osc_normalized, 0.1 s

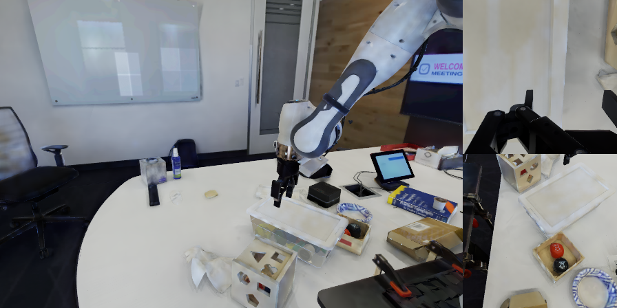R 496 219 217, 2 1 -100, -53 85 -1, 77. Camera -151 621 662, 89 -29 -35, -30 -95 1

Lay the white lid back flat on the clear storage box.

[0.000, 0.000, 0.002, -0.001, -0.006, -0.003, -1.00]
